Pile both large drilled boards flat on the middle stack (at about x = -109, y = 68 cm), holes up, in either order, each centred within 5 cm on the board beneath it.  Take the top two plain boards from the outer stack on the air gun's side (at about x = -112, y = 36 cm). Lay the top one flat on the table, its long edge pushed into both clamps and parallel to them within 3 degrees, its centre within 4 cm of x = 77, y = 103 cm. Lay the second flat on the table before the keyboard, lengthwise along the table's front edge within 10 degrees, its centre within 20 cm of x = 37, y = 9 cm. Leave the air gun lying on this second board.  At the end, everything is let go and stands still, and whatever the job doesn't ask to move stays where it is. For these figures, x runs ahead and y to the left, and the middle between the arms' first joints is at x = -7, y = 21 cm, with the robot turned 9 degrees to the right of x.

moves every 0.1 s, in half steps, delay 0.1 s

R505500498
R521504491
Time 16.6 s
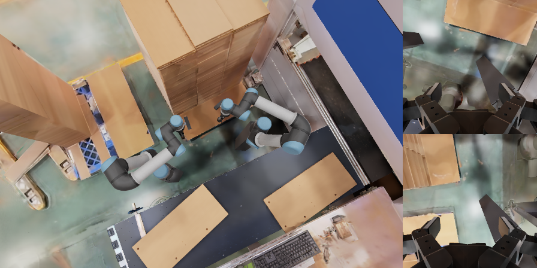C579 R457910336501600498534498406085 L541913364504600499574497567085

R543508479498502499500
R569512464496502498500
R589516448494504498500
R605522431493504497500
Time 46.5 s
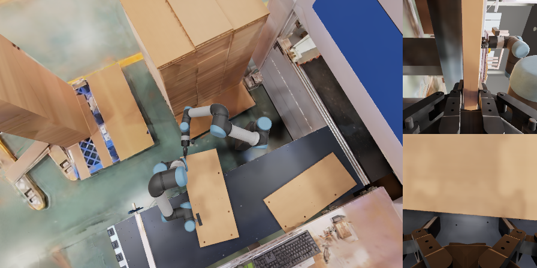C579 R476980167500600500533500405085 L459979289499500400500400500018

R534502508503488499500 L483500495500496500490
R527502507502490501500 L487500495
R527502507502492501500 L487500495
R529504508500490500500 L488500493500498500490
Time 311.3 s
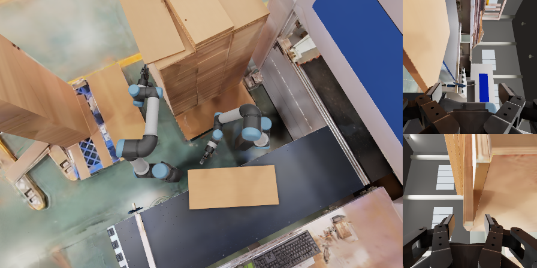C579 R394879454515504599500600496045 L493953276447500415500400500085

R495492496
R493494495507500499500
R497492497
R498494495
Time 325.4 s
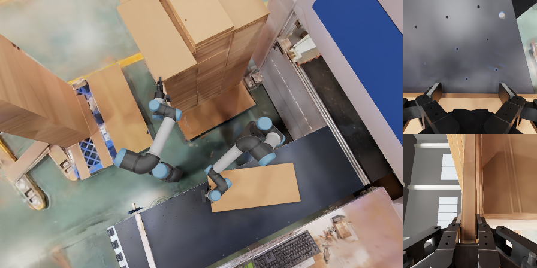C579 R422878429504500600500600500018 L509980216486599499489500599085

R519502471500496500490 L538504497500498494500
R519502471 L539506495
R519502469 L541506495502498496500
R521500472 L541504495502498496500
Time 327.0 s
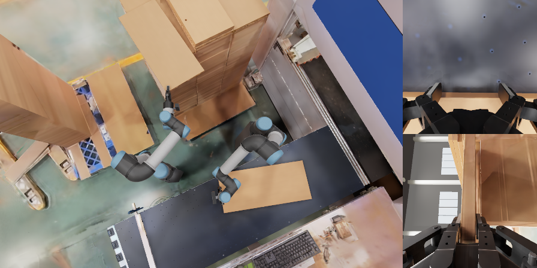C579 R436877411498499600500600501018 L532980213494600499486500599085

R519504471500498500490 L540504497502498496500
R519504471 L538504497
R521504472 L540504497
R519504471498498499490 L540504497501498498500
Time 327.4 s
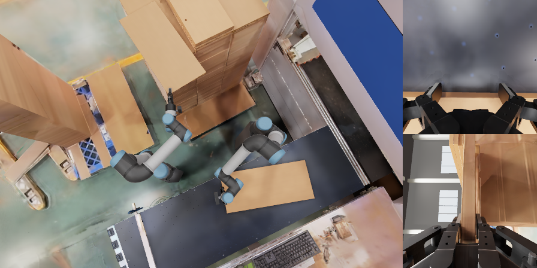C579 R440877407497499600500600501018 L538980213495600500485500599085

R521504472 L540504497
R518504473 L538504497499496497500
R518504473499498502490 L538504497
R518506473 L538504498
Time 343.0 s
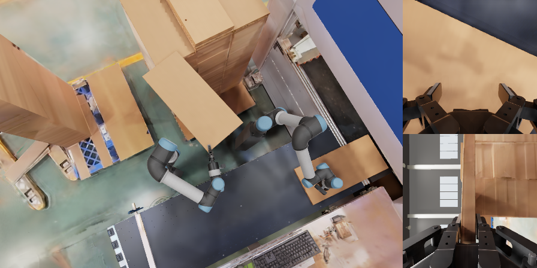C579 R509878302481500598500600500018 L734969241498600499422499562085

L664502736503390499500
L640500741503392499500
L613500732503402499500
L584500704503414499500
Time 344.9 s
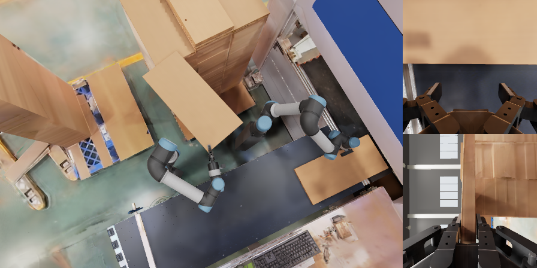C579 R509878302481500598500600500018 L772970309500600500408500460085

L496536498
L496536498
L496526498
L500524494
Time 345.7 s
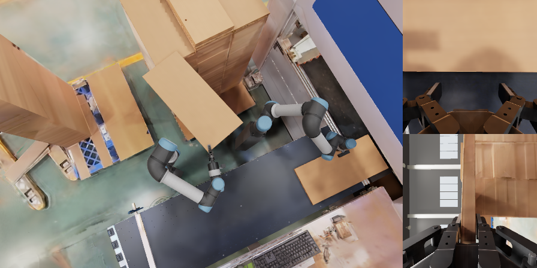C579 R509878302481500598500600500018 L773980309500600500408500460085

L511504470
L512504466
L510502472
L509502473
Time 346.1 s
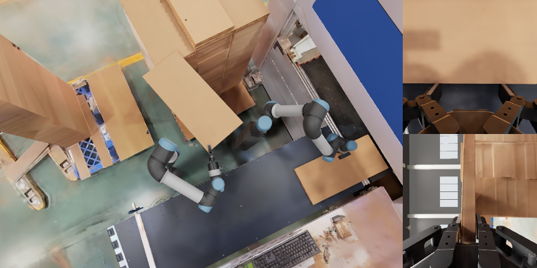C579 R509878302481500598500600500018 L775980305500600500408500460085

L511502470
L511502470
L509502469
L509500467
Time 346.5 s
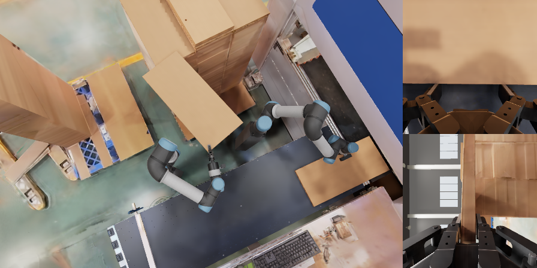C579 R509878302481500598500600500018 L776981302500600500408500460085

L509500469
L509500467500498500500
L510500465
L509500467
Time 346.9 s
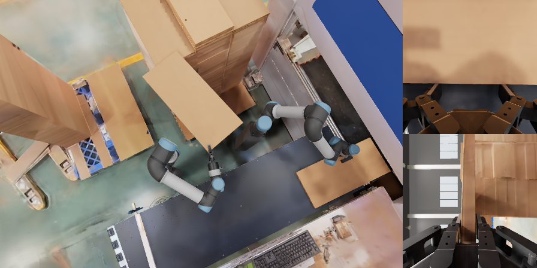C579 R509878302481500598500600500018 L778981297500600500409500459085

L510500472
L510502472
L511502468
L509502469
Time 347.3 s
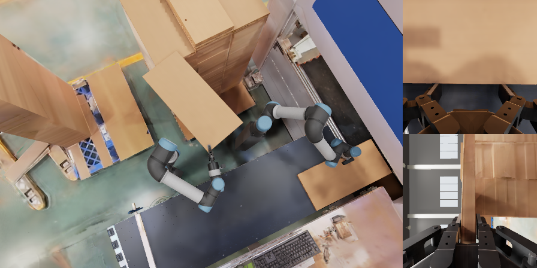C579 R509878302481500598500600500018 L780980294500600501409500459085

L500500500
L500500500
L492500518
hold
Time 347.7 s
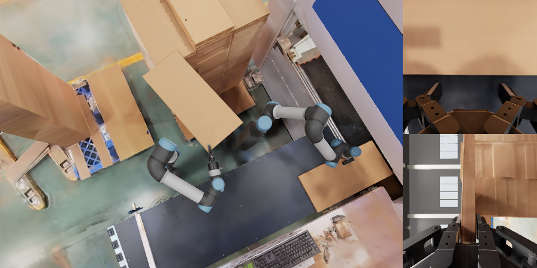C579 R509878302481500598500600500018 L780981294500600501409500459085

L500498496
L500498496
L502498496
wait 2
L500500494
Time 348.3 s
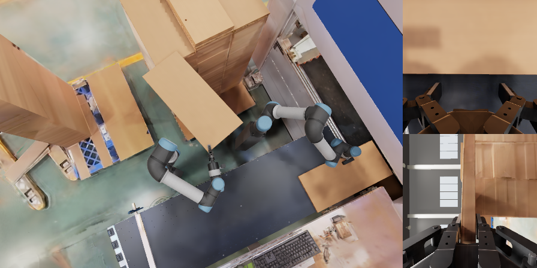C579 R509878302481500598500600500018 L780981294500600500409500459085

L502500490
L504500484
L503502482
L504504480
L504504480
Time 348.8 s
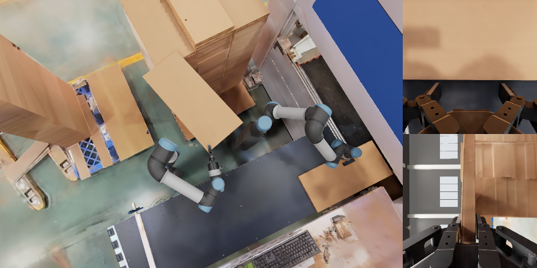C579 R509878302481500598500600500018 L781980292500600500409500459085

L506504481
L503504482
L503506482
L502506484
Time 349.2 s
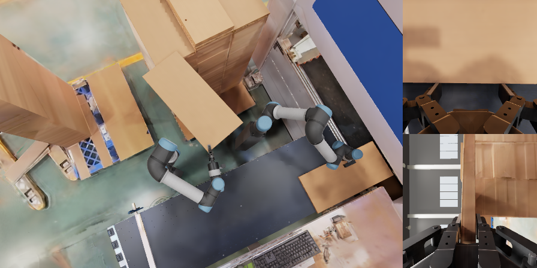C579 R509878302481500598500600500018 L782980289500600500409500459085

L505506483
L504506484
L504506484
L503506488
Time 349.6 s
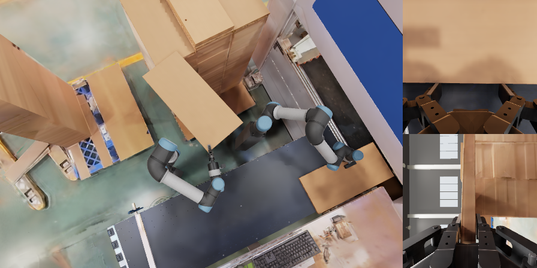C579 R509878302481500598500600500018 L783980287500600500409500459085

L503506488
L502506490
L500506489
L500506489
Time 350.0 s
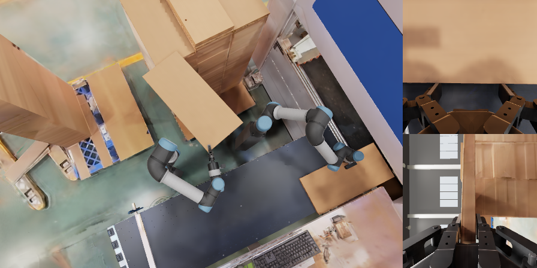C579 R509878302481500598500600500018 L783980285500600500409500459085

L500506489
L502506490
L502506490
L502506490
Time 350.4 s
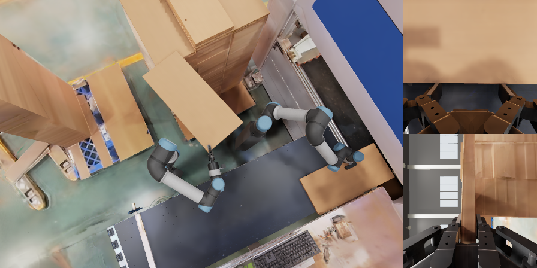C579 R509878302481500598500600500018 L784980285500600500409500459085

L500506489
L500506489
L500506489
L502506490
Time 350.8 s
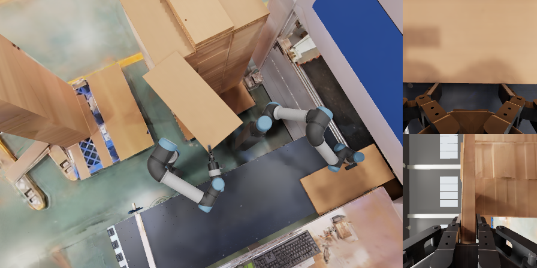C579 R509878302481500598500600500018 L784980284500600500409500459085

L502506490
L502506490
L499506493
L498506495
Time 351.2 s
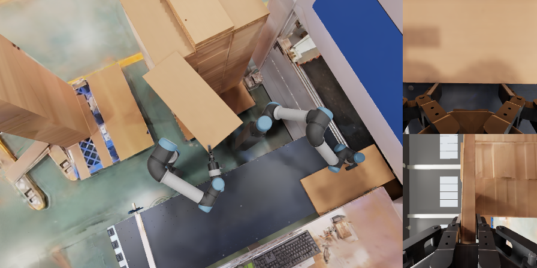C579 R509878302481500598500600500018 L784980283500600500409500459085

L498506495
L500506496
L500504496
L499504497
L499504497
L499504497
L500504496
L500504494
L501504492
L501504492
L500504494
L500504494
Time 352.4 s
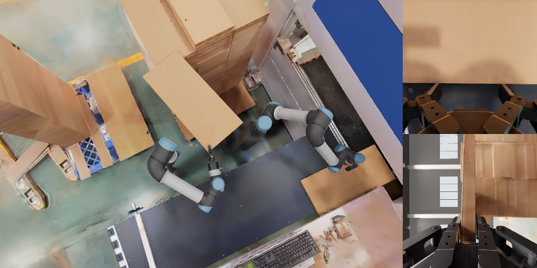C579 R509878302481500598500600500018 L785980282500600500409500459085

L500504494
L501504492
L501504492
L500504494
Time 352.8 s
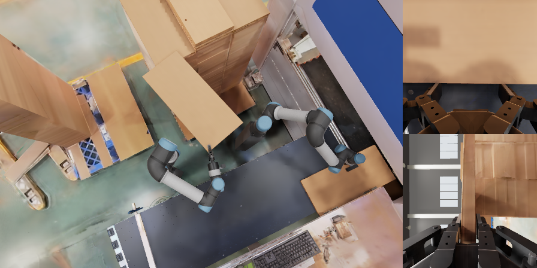C579 R509878302481500598500600500018 L785980281500600500409500459085

L500504494
L501504492
L502504490
L500500500
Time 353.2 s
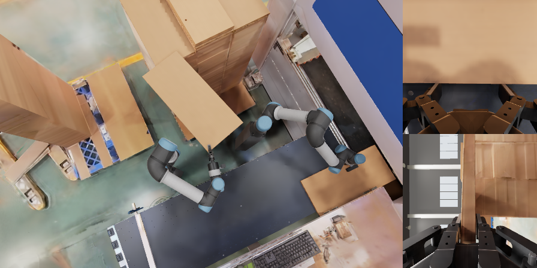C579 R509878302481500598500600500018 L785980281500600500409500459085

hold
hold
hold
hold
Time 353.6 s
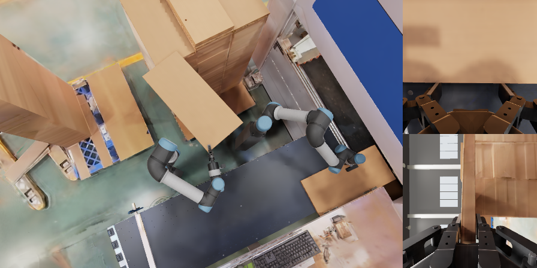C579 R509878302481500598500600500018 L785980281500600500409500459085

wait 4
L497494507
L494486515
L494446515
L496410514
L497384512
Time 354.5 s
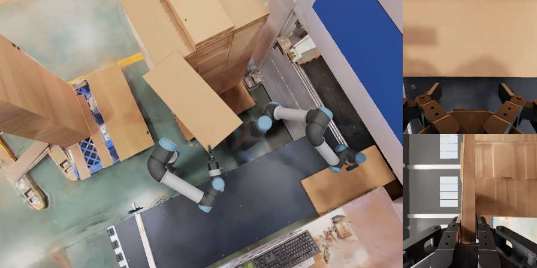C579 R509878302481500598500600500018 L784975282500600500409500459085

L498384514
L500424511
L501464507
L502496505
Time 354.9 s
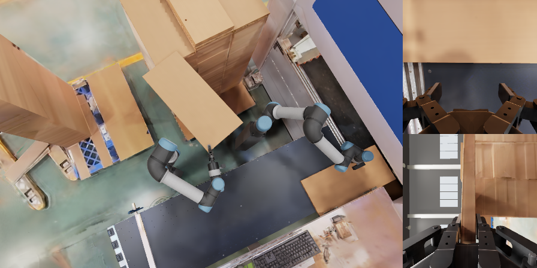C579 R509878302481500598500600500018 L784958283500600500409500459085

L502496505
L500498504
hold
hold
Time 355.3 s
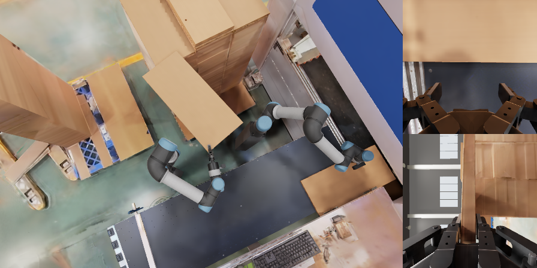C579 R509878302481500598500600500018 L784958284500600500409500459085

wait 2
L496492516502500501500
L479476554505498504500
L453452613510496508500
L420432670512494512500
L385418717515494515500
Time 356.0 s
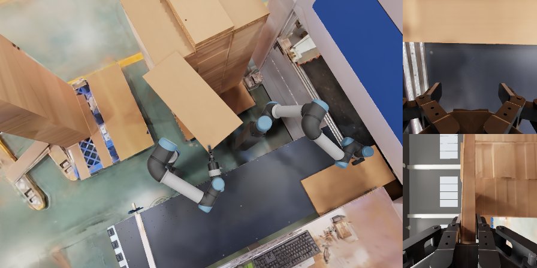C579 R509878302481500598500600500018 L778952297496600504409498458085

L347414746516494518500
L391444662512496514500
L366450665511496515500
L324454687514496519500
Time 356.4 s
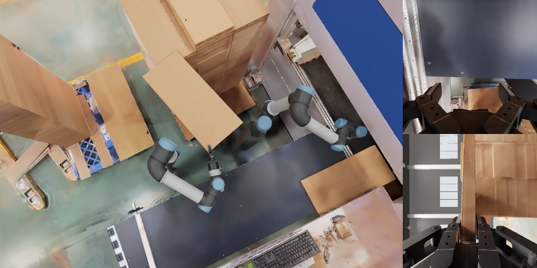C579 R509878302481500598500600500018 L756939333487598512411494454085

L345460663511496515500
L333472649510496517500
L300482652509494521500
L321486631508496518500
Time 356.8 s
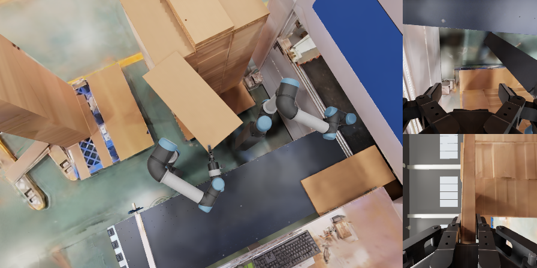C579 R509878302481500598500600500018 L726932363475595518414487451085

L327496607506496518500
L313506599505496519500
L259514620505494524500
L300520585504496521500
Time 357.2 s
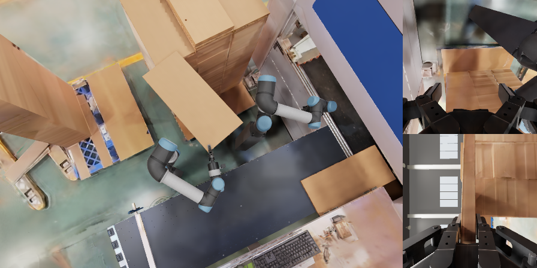C579 R509878302481500598500600500018 L689931385463590521417478448085

L348522558501496518500
L406516532502498512500
L460508513
L490502502
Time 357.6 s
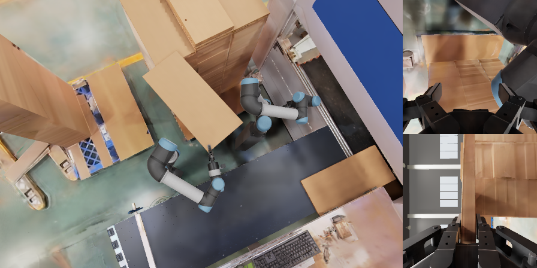C579 R509878302481500598500600500018 L664934395454586521421471446085

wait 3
L498500504
L495494517503498503500
L486486538508496508500
L477476560511494511500
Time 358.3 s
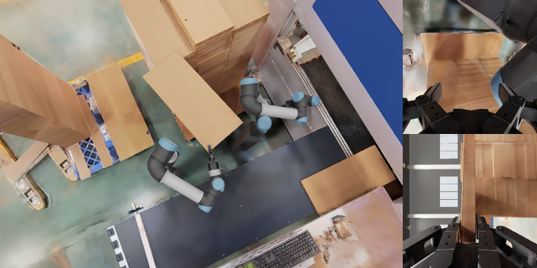C579 R509878302481500598500600500018 L662934396453586522421471446085

L467468579514494514500
L455458596514492519500
L441448610516490524500
L424438620516488528500
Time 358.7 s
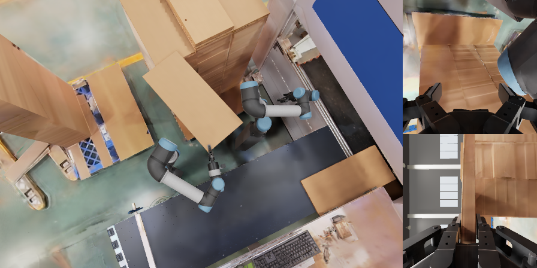C579 R509878302481500598500600500018 L655928412443578527427468439085

L408430626514488534500
L392422628510488539500
L375416628506488542500
L359412625501488544500
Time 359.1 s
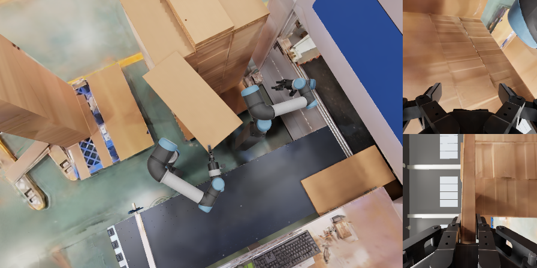C579 R509878302481500598500600500018 L638915435426561528440459431085

L344410619496488546500
L330408611489488547500
L317410601483488547500
L305414592475486544500
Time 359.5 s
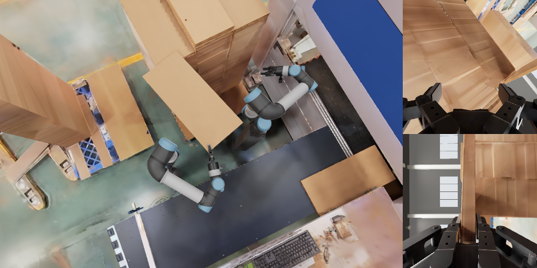C579 R509878302481500598500600500018 L609898456409537520460442429085

L296420577470486541500
L287428563465488537500
L283438548460488533500
L281450532458488528500
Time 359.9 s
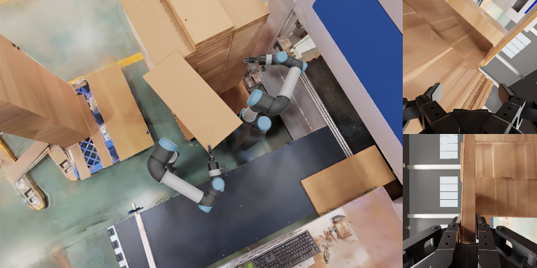C579 R509878302481500598500600500018 L572884470401515508483421441085

L281460516456488523500
L283472500456490516500
L289482485456490512500
L300492470459490509500
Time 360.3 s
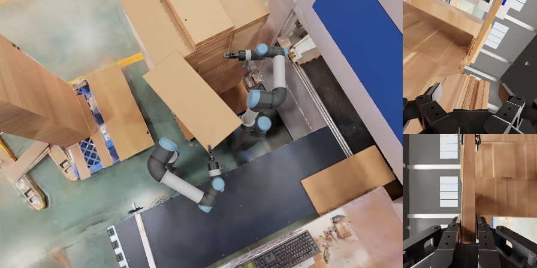C579 R509878302481500598500600500018 L537877473400503500497408461085

L313500459462492503500
L331506453465492501500
L351510451470494498500
L376512450475494498500
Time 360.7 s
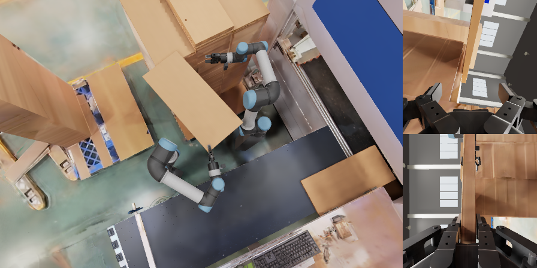C579 R509878302481500598500600500018 L499876465400499494502401487085

L399512456480496496500
L428512465484496496500
L455508479490498498500
L480504490
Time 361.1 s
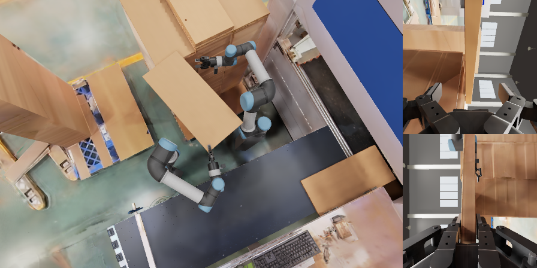C579 R509878302481500598500600500018 L483878458400500492500400498085

L493502497
hold
hold
hold
L487500501500500500460
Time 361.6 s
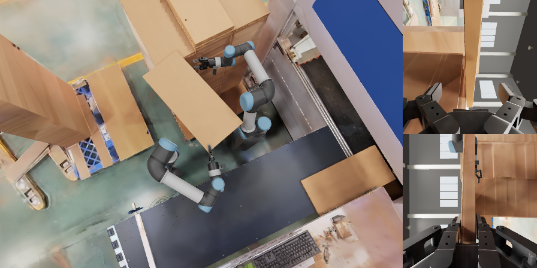C579 R509878302481500598500600500018 L481878457400500491500400500085

L475500503500500500460
L466500503500500500463
L465500505500500500479
L472500504500500500495
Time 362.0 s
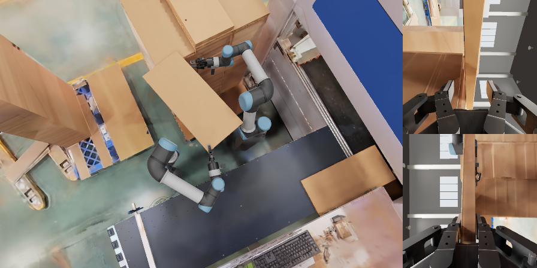C579 R509878302481500598500600500018 L477878458400500491500400500047

L475500503
L476500501
L473498502
L475498503
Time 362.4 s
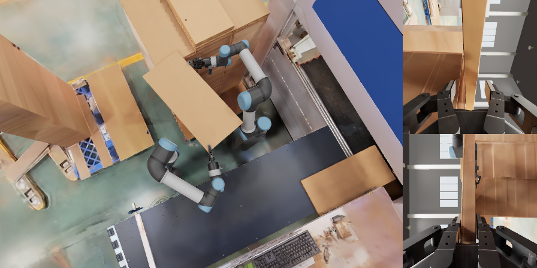C579 R509878302481500598500600500018 L473878458400500491500400500045

L478500501
L480500502
L484500502
L487500501
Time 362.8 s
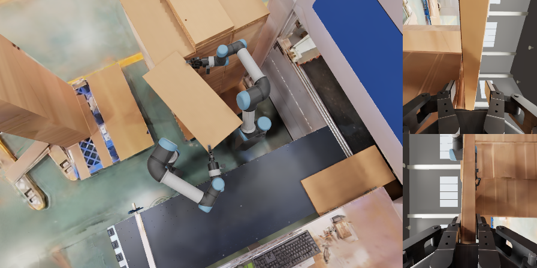C579 R509878302481500598500600500018 L469878458400500491500400500045

L487500499
L485500500
L485500500
L487500499
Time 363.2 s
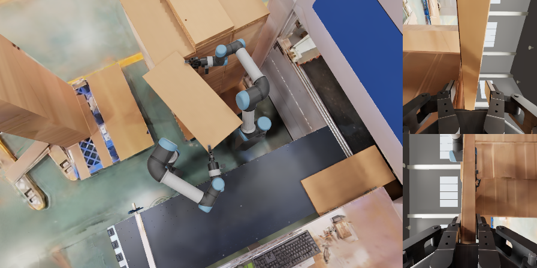C579 R509878302481500598500600500018 L466878458400500491500400500045

L489500500
L491500501
L491500501
L492500499
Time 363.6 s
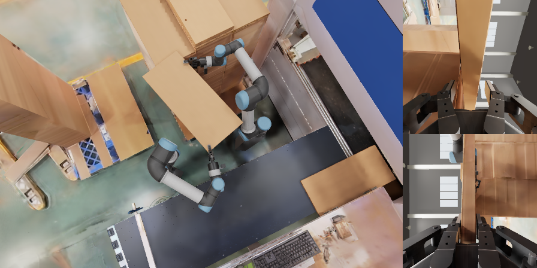C579 R509878302481500598500600500018 L464878458400500491500400500045

L492500499
L494500500
L493500501
L493500501
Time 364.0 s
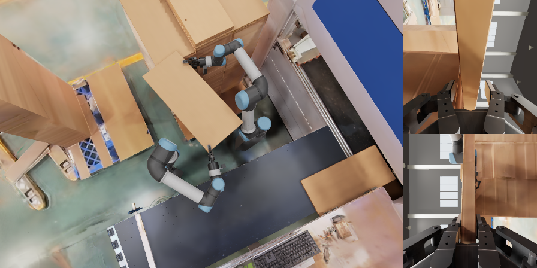C579 R509878302481500598500600500018 L463878458400500491500400500045

L493500501
L494500500
L494500500
L492500499
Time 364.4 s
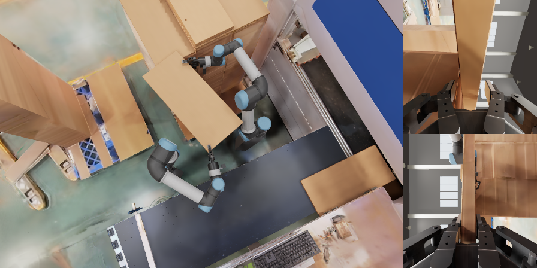C579 R509878302481500598500600500018 L462878458400500491500400500045

L494500500
L494500500
L496500500
L496500500500498500460
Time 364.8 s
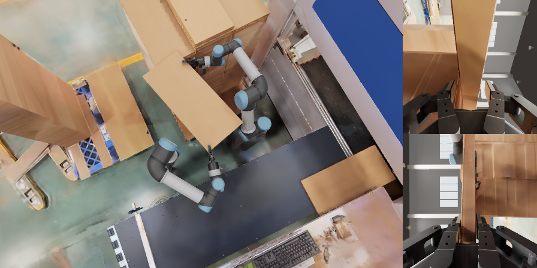C579 R509878302481500598500600500018 L461878458400500491500400500045

L497500501500498500460
L498500499500500500460
L500500500500500500474
L499500502500500500482
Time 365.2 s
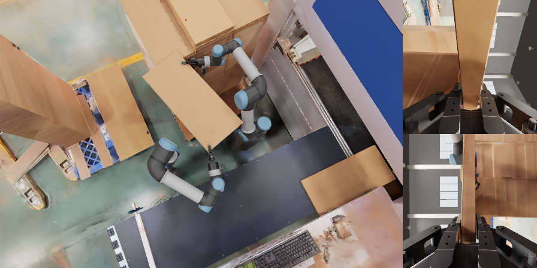C579 R509878302481500598500600500018 L461878458400500491500400500018

L500498500500500500482
L500498500500500500483
hold
hold
